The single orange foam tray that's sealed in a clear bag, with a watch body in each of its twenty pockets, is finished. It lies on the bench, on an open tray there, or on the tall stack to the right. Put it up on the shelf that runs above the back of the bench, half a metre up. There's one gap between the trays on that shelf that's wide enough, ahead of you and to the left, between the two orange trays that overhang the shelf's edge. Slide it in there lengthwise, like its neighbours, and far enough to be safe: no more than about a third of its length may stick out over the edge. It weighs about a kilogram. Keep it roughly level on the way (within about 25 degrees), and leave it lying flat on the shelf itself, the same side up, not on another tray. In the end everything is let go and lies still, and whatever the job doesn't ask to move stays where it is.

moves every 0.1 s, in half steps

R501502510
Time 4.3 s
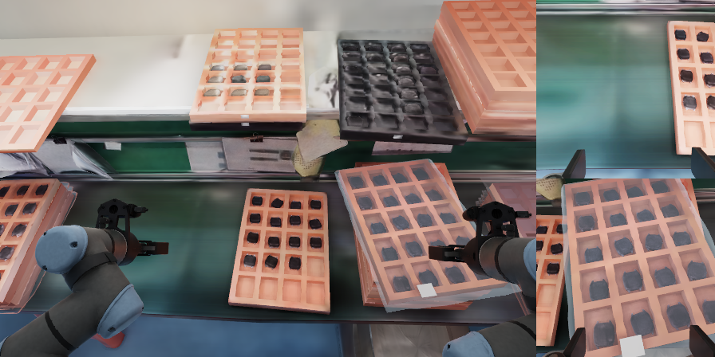C550 R597679341501585552600501495088 L416686350504588548600498496088

R505506538498498500500
R516516581498494502500
R536532632498490502500
R566554682500486502500
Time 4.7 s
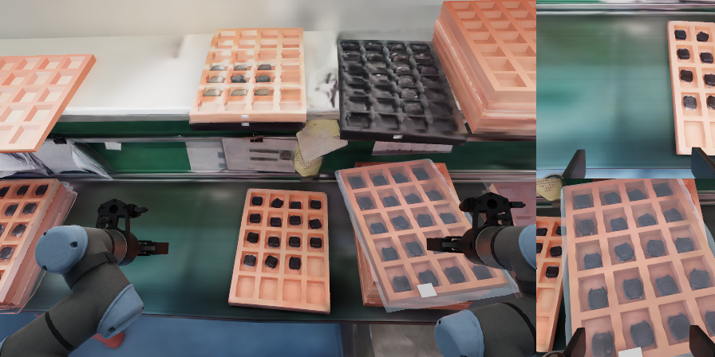C550 R599681349500586551600502498088 L416686350504588548600498496088

R609582718502482504500
R598572677504486502500
R640596686506484502500
R682622681510484501500
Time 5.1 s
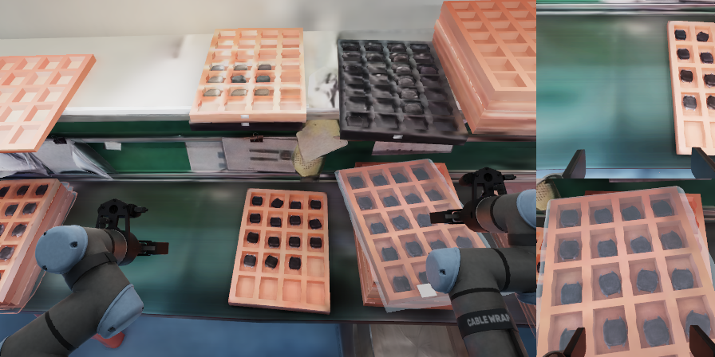C550 R611691373496585552600503504088 L416686350504588548600498496088

R655602641510486501500
R693626636514486501500
R715642616516486499500
R677616585514490499500
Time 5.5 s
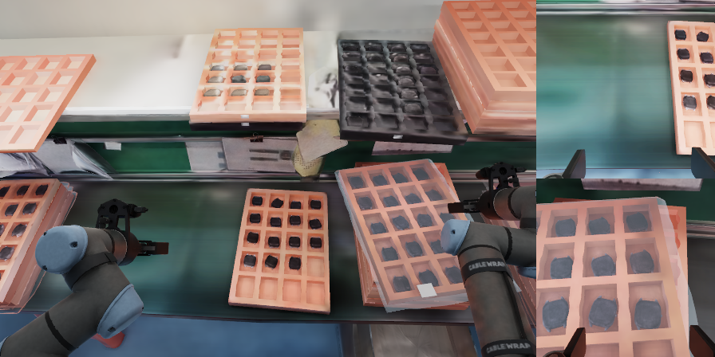C550 R632705390492583556599503510088 L416686350504588548600498496088

R688624570514490497500
R672616549514490497500
R645598533512492497500
R604572520508494497500
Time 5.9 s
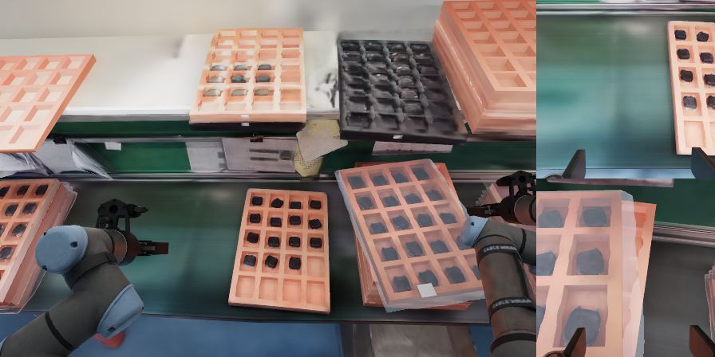C550 R653719397491580560599501514088 L416686350504588548600498496088

R565544511506496498500
R535524505
R518510503
R508504501
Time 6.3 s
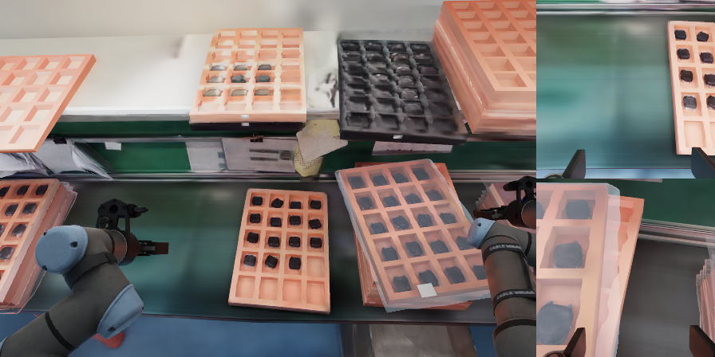C550 R659723398490579561599500516088 L416686350504588548600498496088

R504502502
hold
hold
hold
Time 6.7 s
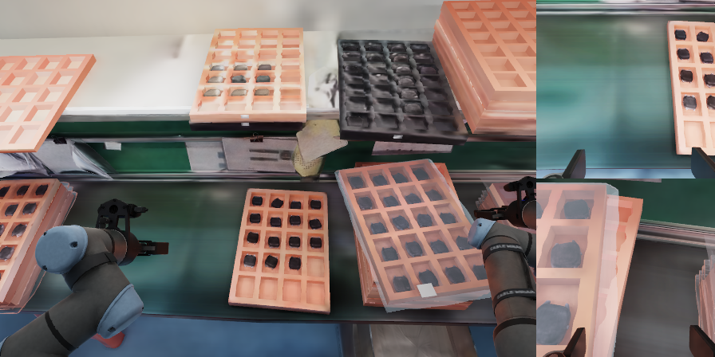C550 R659723398490579561599500516088 L416686350504588548600498496088

hold
hold
R492506501500502500474
R486512501500502500474
R478518504500502500460
